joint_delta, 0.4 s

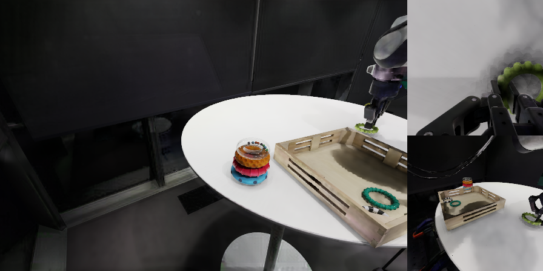R joints -19 25 -10 -113 4 136 -31, 538 -288 22, -2 1 -100, -2 100 1, 14. Camera 278 557 360, 77 -42 -48, -50 -86 -4

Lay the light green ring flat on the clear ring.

R548400501485479427569486
